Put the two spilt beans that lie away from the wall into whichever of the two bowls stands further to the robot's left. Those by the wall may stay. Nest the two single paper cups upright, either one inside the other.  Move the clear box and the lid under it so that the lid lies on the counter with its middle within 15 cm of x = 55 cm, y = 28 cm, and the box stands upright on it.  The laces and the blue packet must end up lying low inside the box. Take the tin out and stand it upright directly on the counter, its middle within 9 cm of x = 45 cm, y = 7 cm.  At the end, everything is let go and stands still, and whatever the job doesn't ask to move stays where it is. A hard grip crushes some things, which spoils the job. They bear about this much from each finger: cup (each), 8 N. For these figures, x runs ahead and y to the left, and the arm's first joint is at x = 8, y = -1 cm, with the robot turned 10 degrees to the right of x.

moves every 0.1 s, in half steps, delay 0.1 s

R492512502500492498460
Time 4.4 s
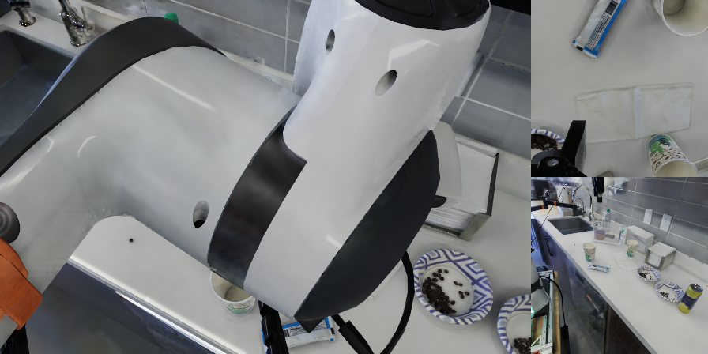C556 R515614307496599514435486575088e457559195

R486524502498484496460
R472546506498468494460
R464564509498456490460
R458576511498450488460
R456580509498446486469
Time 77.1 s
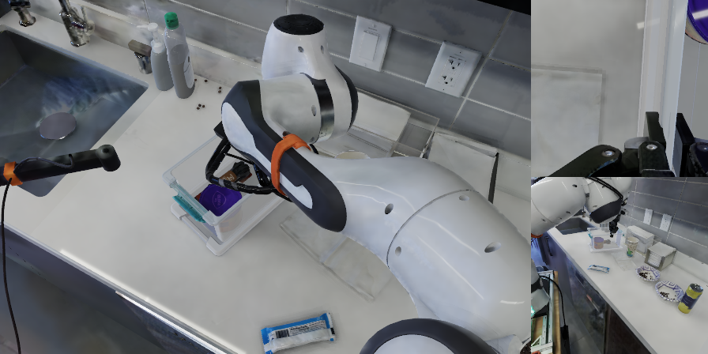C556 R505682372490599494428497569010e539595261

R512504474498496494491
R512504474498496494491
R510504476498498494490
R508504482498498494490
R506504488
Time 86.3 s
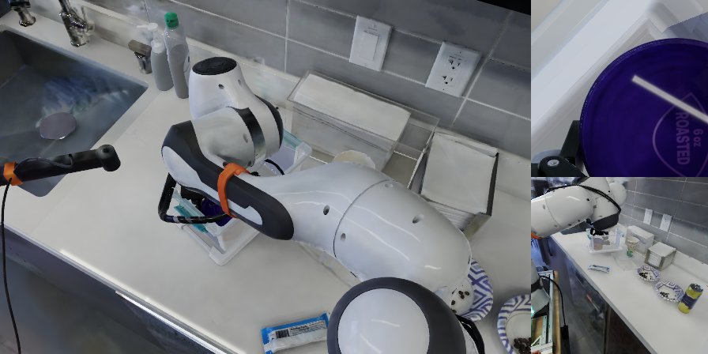C556 R481701365497598482400497501088e535605272

R508498504
R508502500
R504504500
R500504498
R500504498
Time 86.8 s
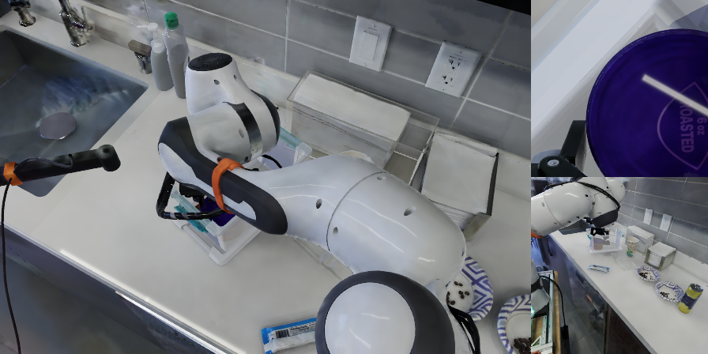C556 R482700365500598482400500502088e533604273

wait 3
R498502500500498502460
R498500500500498502460
R498502500500498502460
R498502500500498500460
R498502500500498500460
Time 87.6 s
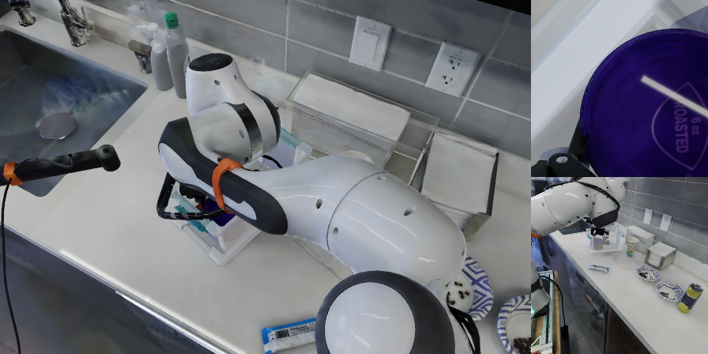C556 R482700365500598482400500502082e533603273

R498502500500498500460
R500462500
R500420502
R502376502
R504344504
R510330504
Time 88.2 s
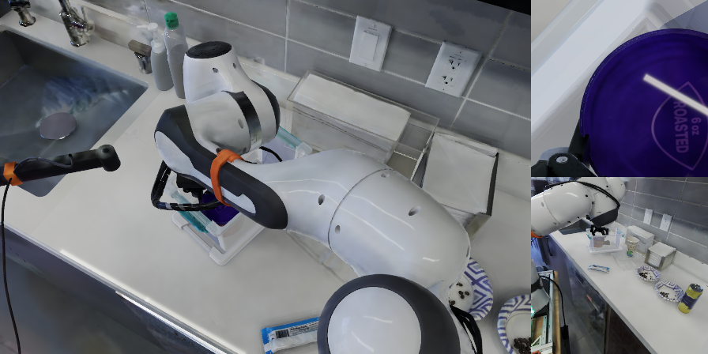C556 R481692365498598482400499502082e533602272

R512330502
R516370498502502496490
R518410494
R528450484500514498490
R534472475500524498490
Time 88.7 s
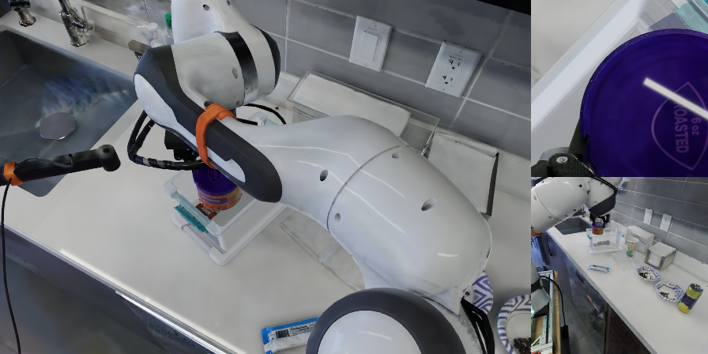C556 R481668366499598483400499502082e531593268

R547482459500540500490
R553484445500550498490
R557484435502556498490
R557486433504558496490
R557486433504560496490
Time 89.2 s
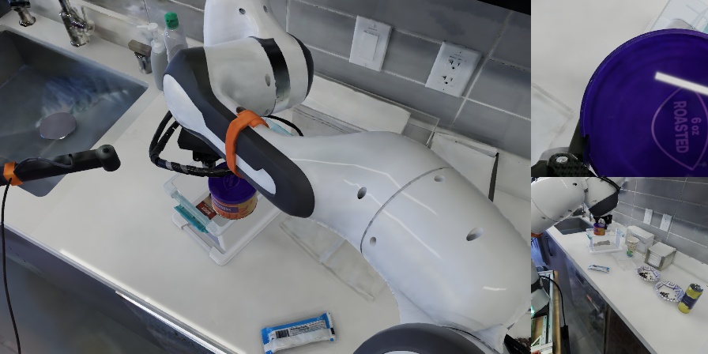C556 R490667359493598481403498526082e536591260

R555488433504560496490
R551490435504560496490
R549490437504560494490
R545494441504560494490
R543498445504562494490
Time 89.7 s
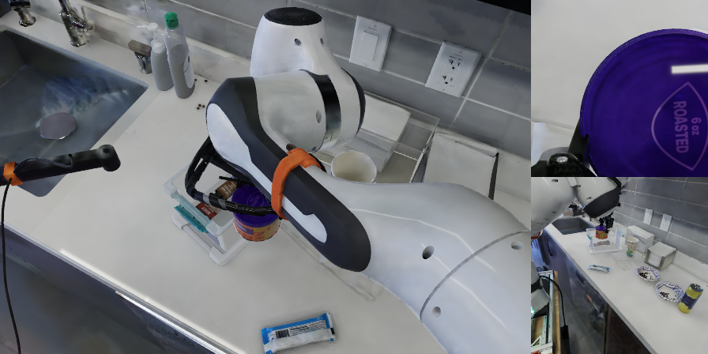C556 R501667348487598484419499558082e543587244

R545510443504560494490
R549522441504558494490
R547536441504554496490
R545546443504552496490
R543554449504548496490
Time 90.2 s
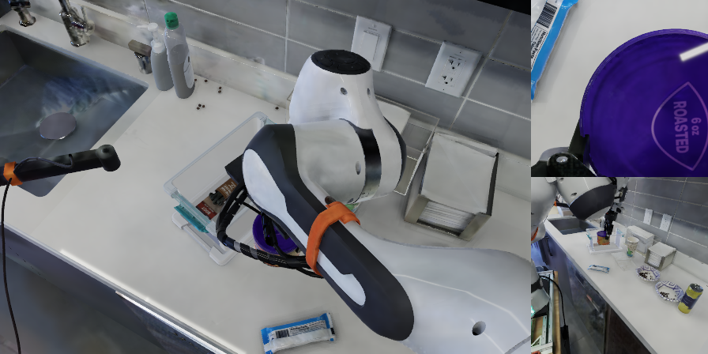C556 R511673337483598488443500582082e546585229

R541560455504548494490
R543566461504550492490
R541566465504552492490
R538568471506542492490
R532564477506532492490
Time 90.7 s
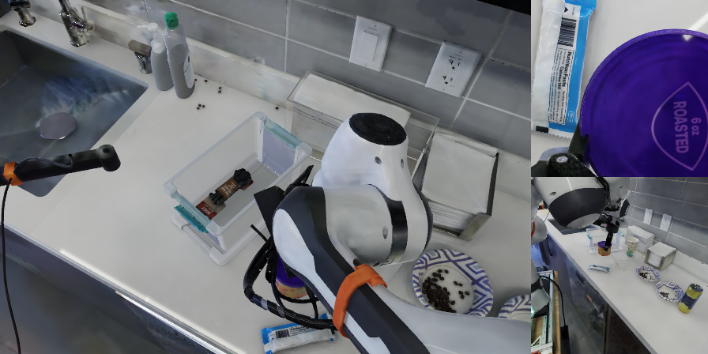C556 R519686327480598492469501595082e547586219

R520544490506520492490
R510536500506514492490
R506530508506508492490
R504530510506506492490
R502528512504504492490
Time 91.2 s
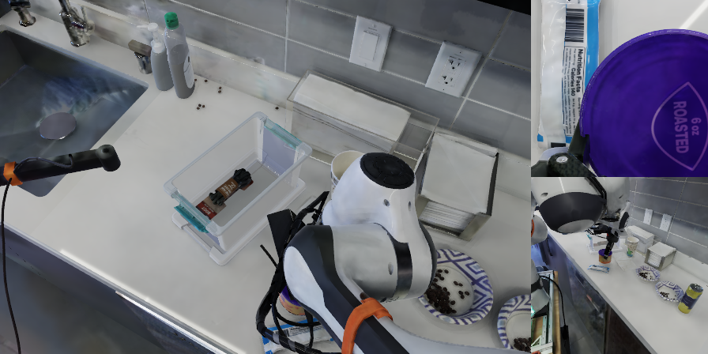C556 R522697323479598495478501598082e549588216

R500522514504504492490
R500516516506504492490
R500512516506504494490
R502510516506504494490
R500510514506504494490
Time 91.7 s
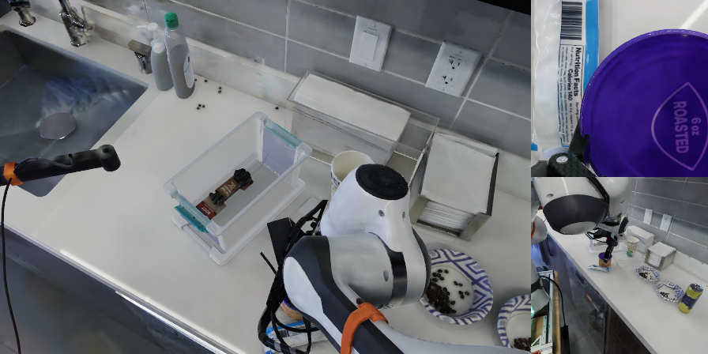C556 R522702323480598494479502598082e549589218

R500510516506504494490
R498504516506502494490
R496500516506502494490
R498498516506502494490
R498498516506502494490
R498498516506502494490
R498498516506502494490
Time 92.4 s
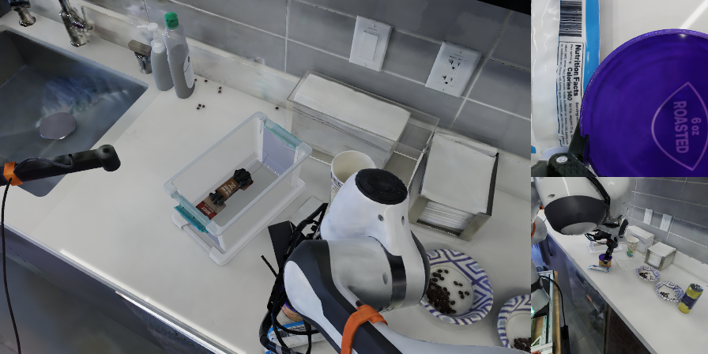C556 R522704323481598494479502598082e549589219

R496498516506502496490
R496498510
hold
hold
R502498496
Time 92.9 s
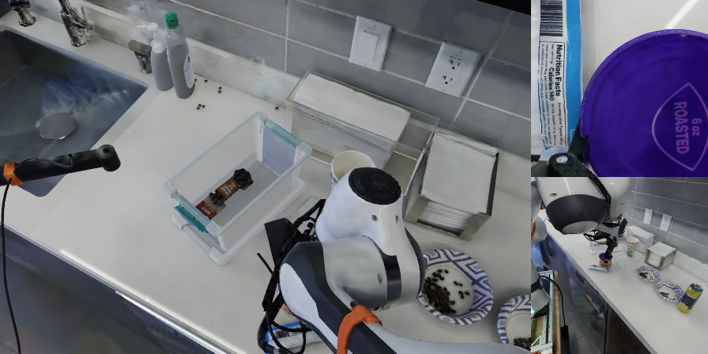C556 R522704325482598497480499598082e549589220

R502498496
R502500496
R502500496
R502500496
R502500496
R502500496
R502500496
R502498496498500500514
R502498496498500500507
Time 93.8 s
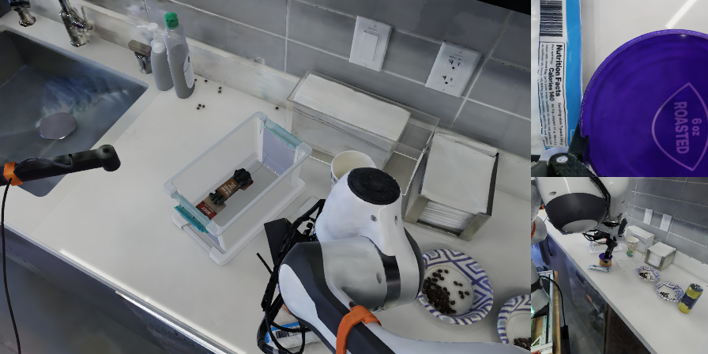C556 R522704325483598497480499598082e549589220

R508496498498500500507
R512494500
R512490502
R512486504
R508458504
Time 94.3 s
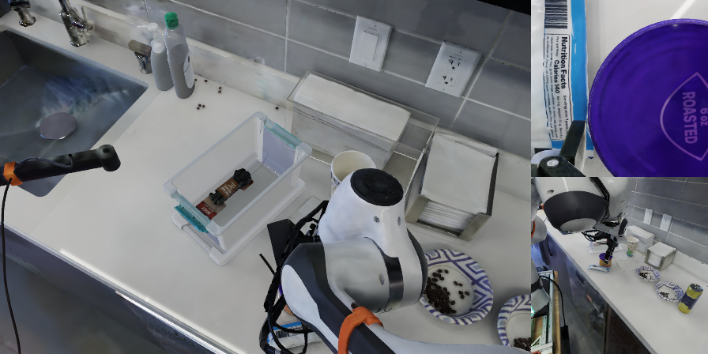C556 R524704325483599497481500598089e549588219

R504432504
R500430502
R498442498
R494464490500496498500
R488476484
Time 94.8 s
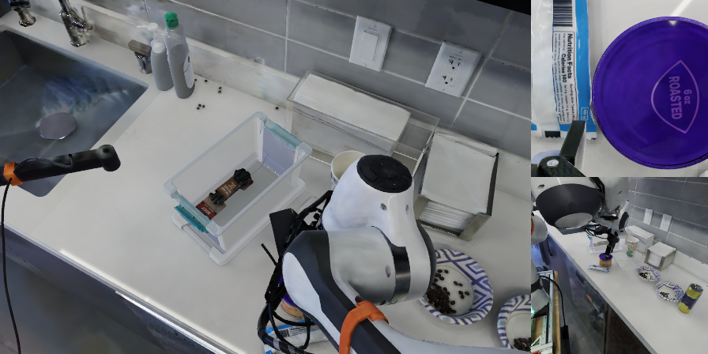C556 R524696325484599498482499598089e547585216

R469484462500496494500
R453488443502498490500
R443488431502500484500
R441492427506500480500
R441496427506502478500
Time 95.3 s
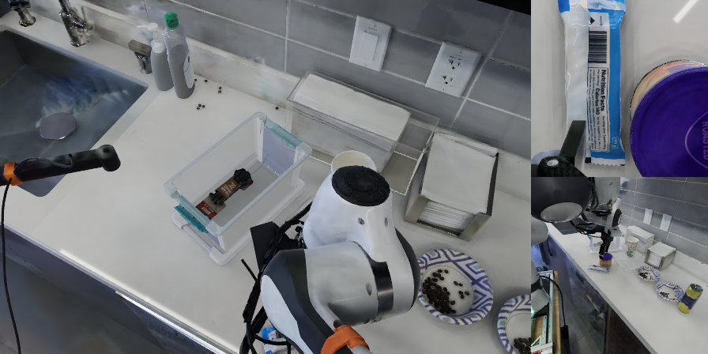C556 R517695317487599497481501598089e543582211

R449504439508502478500
R459508451508502480500
R469520466508500486500
R478530480508500490500
R488536498508500494500
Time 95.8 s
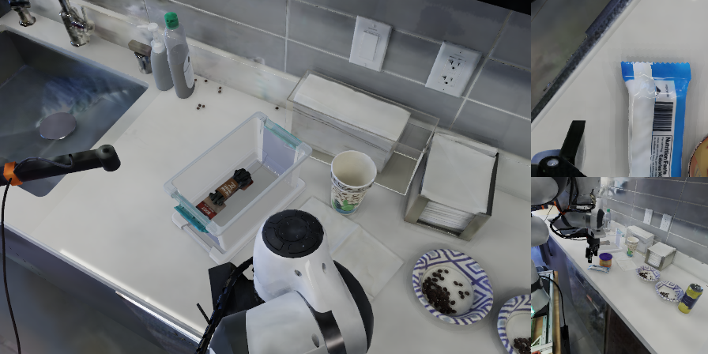C556 R507699303498600496482503598089e537576205

R496538510508500498500
R500536520508500498500
R500528526508498498500
R498522528508498498500
R498516530508498498500
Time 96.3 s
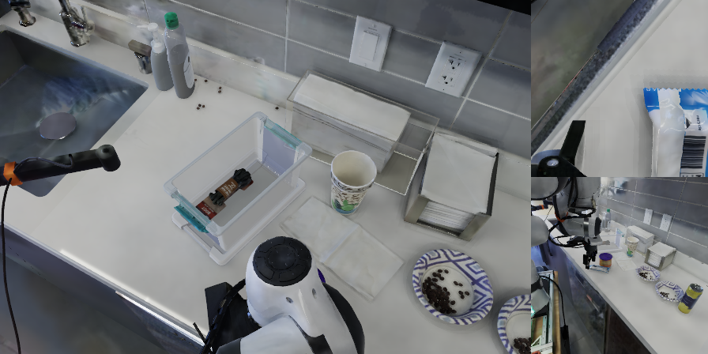C556 R506707300499600497483503598089e536574209

R501512532508498498500
R501510532508498498500e516514520
R503508534508498498500e518516520
R501508534508498498500
R501502536508498500500
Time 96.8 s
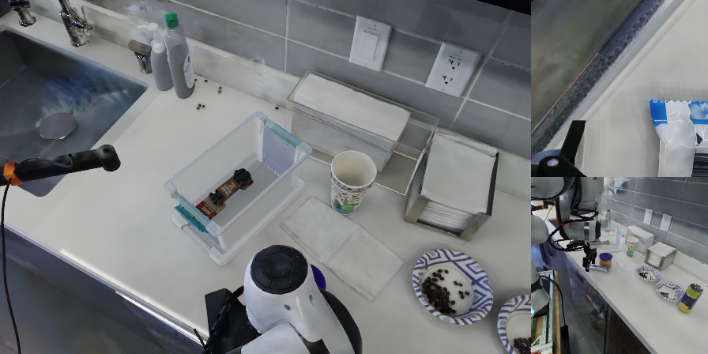C556 R506711299500600497483503598089e537574212

R499498536508498500500
R499494536508498500500
R499492536508498500500
R497492534508498500500
R497492534508498500500
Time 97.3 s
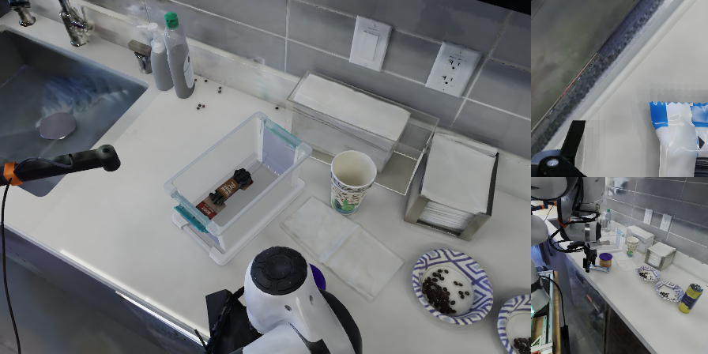C556 R507712299500600497482503598089e538575213

R496492528508500500500
R496494520
R496496510
R496498504
hold
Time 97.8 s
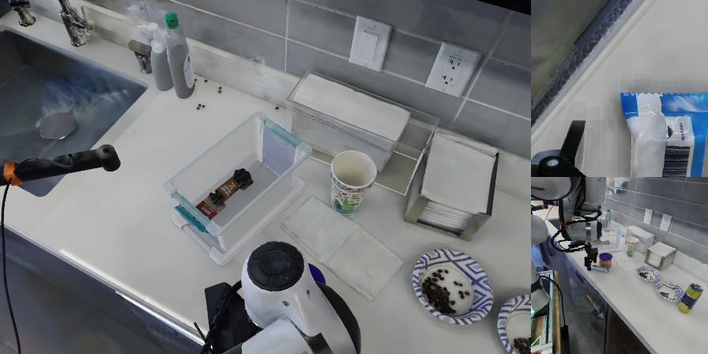C556 R507711303501600500482500598089e538575214

hold
hold
hold
R504500496
R504500496
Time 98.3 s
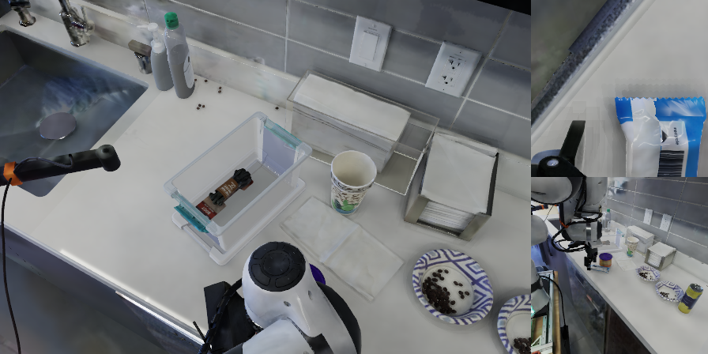C556 R506711304500600501482499598089e539576214

R504500496
R504500496
R502500496
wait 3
R500500496498496500460
R500500492498494500460
